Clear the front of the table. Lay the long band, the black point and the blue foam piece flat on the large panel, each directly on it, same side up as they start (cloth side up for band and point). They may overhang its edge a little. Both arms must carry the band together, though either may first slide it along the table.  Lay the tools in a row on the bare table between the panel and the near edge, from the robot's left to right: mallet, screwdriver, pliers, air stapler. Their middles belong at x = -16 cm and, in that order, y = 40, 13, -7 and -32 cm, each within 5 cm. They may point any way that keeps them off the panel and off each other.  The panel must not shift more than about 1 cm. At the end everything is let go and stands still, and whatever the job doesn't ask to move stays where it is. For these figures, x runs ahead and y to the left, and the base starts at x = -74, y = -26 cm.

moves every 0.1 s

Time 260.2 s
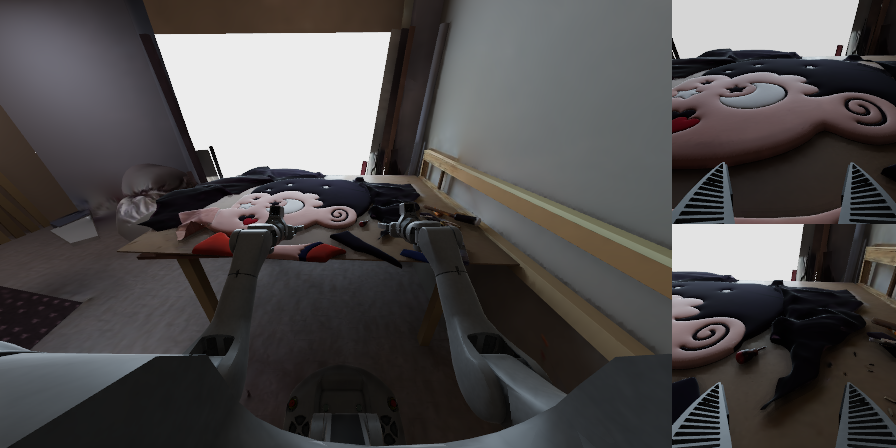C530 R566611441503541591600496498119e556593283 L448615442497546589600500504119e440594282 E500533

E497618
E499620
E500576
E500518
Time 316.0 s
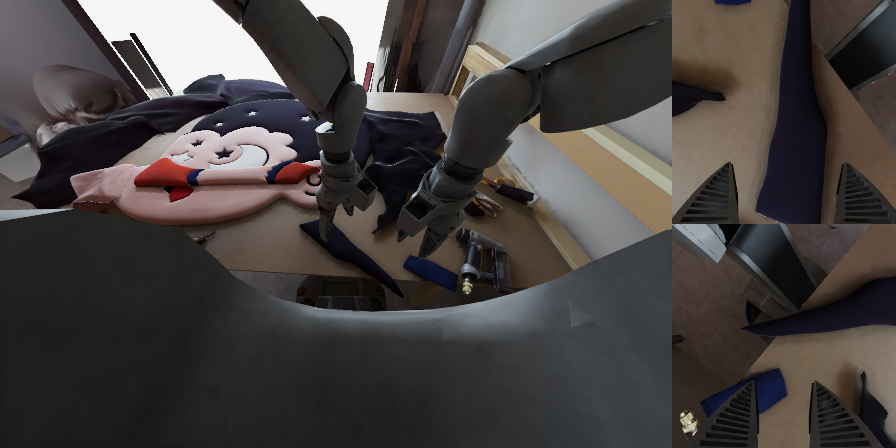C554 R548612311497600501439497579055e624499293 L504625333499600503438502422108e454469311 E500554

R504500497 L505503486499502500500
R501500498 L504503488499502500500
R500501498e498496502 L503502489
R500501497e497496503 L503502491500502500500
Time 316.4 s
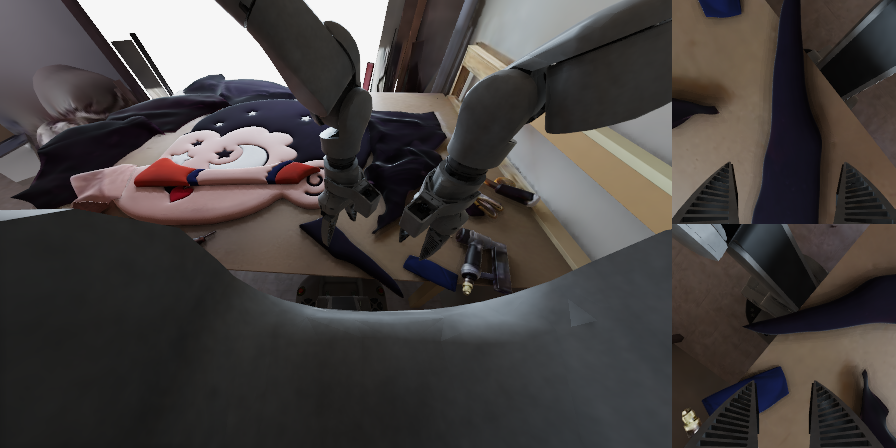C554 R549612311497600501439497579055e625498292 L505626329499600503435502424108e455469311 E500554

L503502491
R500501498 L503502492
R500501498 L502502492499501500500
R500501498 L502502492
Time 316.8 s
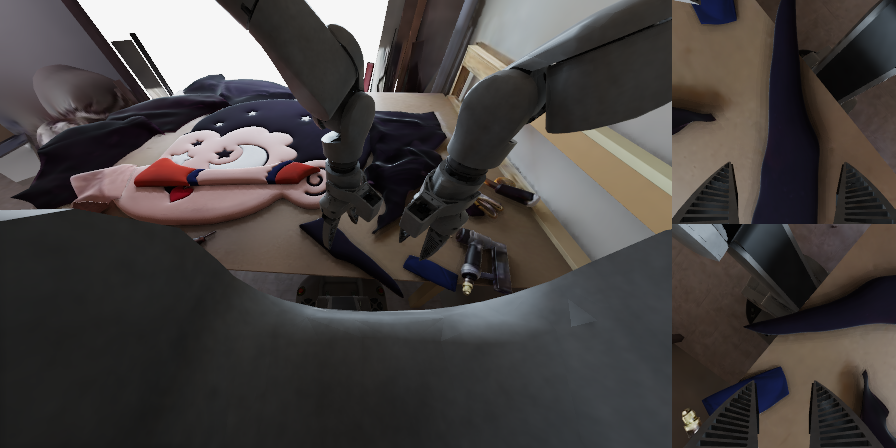C554 R549612310497600501438497579055e625498292 L506626327500600503434502425108e456469311 E500554

L502501494
L501501496
L500501497
L500501497
L500501497
L500501497
L500500498
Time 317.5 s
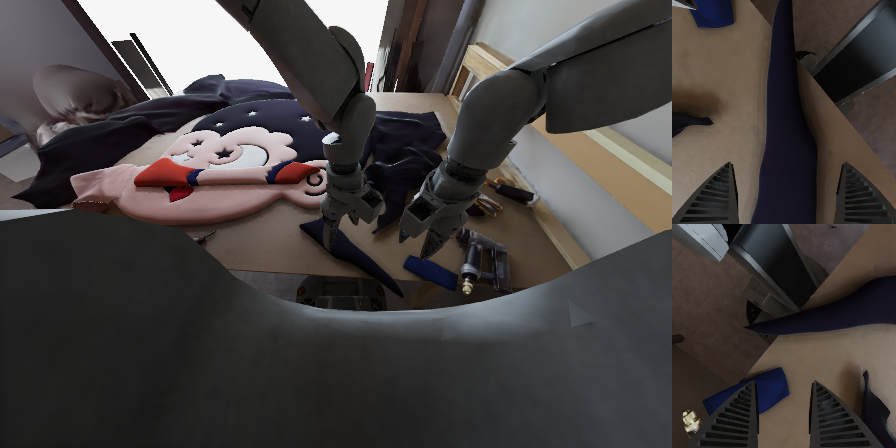C554 R549612310497600501439497579055e625498292 L506626326500600502434502425108e456470311 E500554

hold
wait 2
L496512501500501500500
L492521503500502500500
L493519503
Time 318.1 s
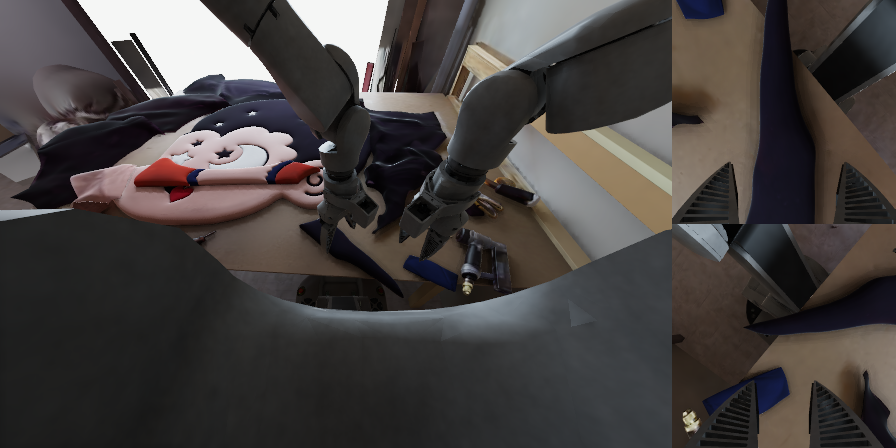C554 R549612310497600501439497579055e625498292 L504631326499600502433501426108e456472313 E500554

L498515502
L498515503
L498514503
L499512502501502500500
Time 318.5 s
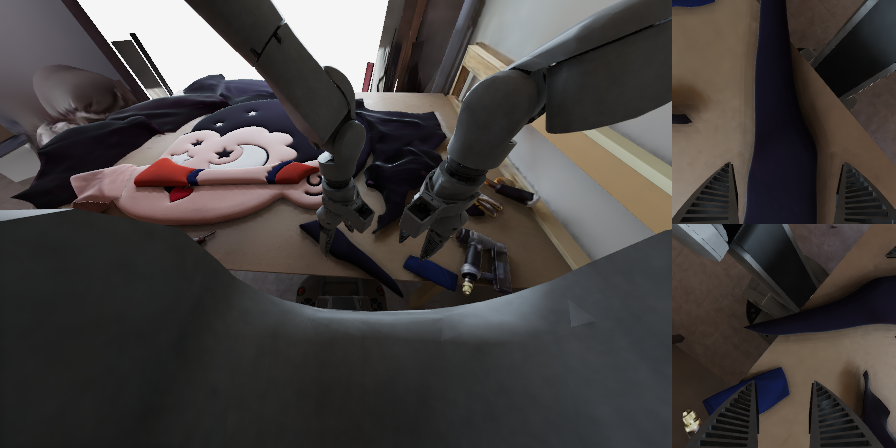C554 R549612310497600501439497579055e625498292 L504636326500600502433501426108e457476315 E500554

L499510502
L499508502
L499507503
L500508503
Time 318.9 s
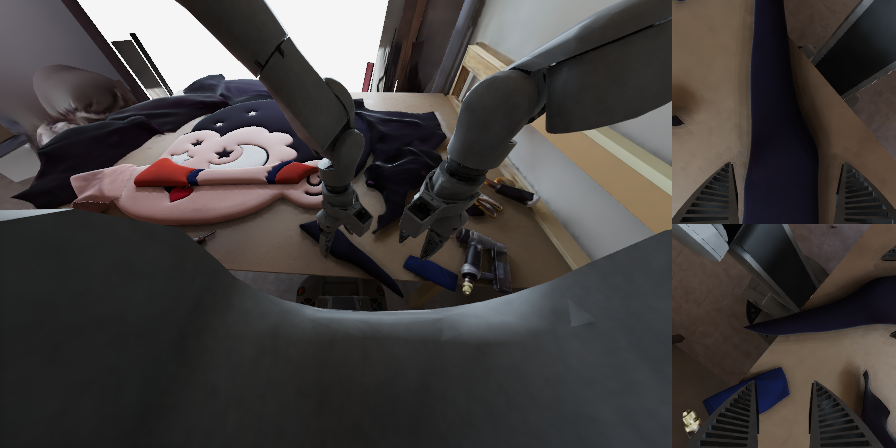C554 R549612310497600501439497579055e625498292 L503639326500600502432501426108e458478316 E500554

L500506502
L499505502
L499504503
L500502503
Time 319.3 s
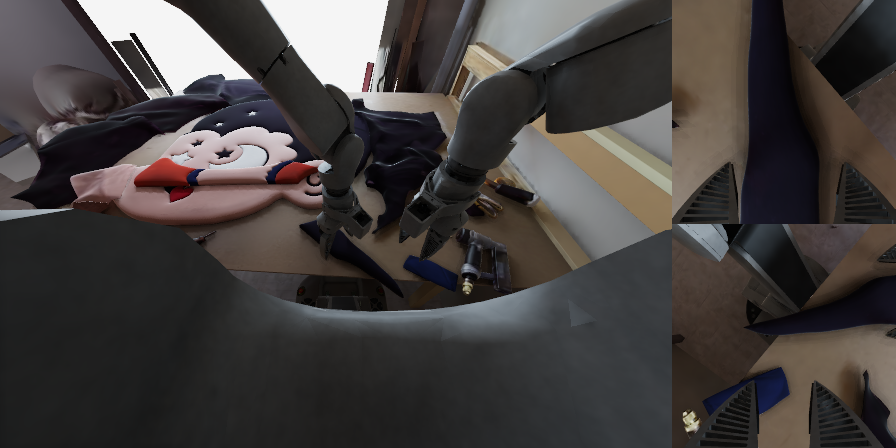C554 R549612310497600501439497579055e625498292 L503641326500600502432501427108e458480317 E500554

L500501504
L499501504e497503502
L499501504
L499500503
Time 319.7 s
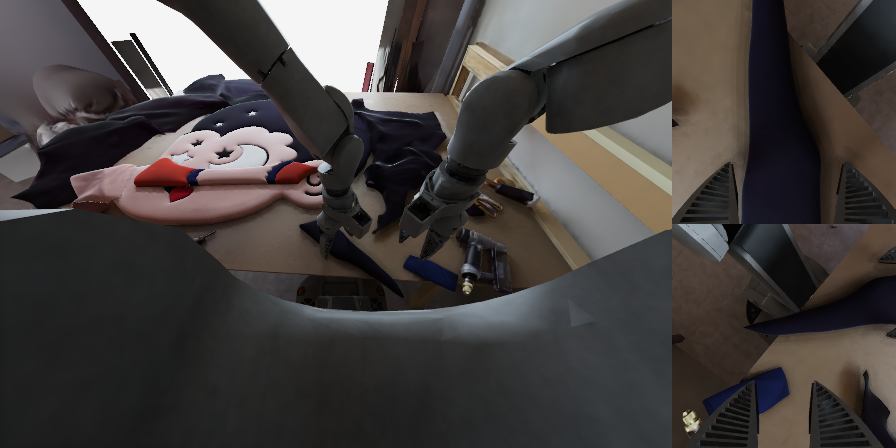C554 R549612310497600501439497579055e625498292 L503641326500600502432502427108e458480317 E500554

hold
hold
hold
hold
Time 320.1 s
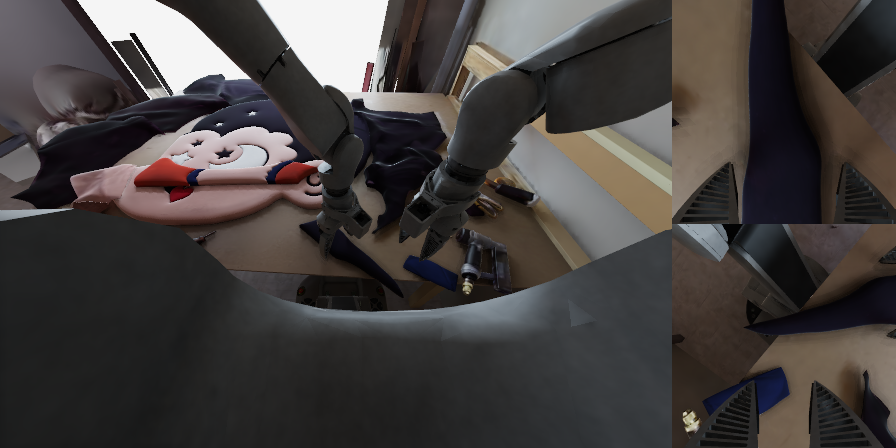C554 R549612310497600501439497579055e625498292 L503641326500600503432502427108e457480317 E500554

hold
hold
L501500500500500500460
L501500500500500500460
L500500499500500500460
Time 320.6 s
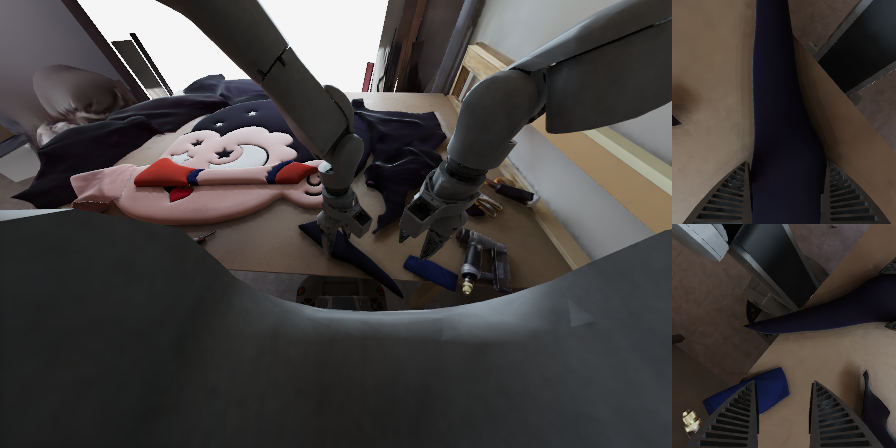C554 R549612310497600501439497579055e625498292 L503641327500600503432502427076e457480317 E500554

L500500499500500500460
L500500499500500500460
L500500499500500500460
L498487500
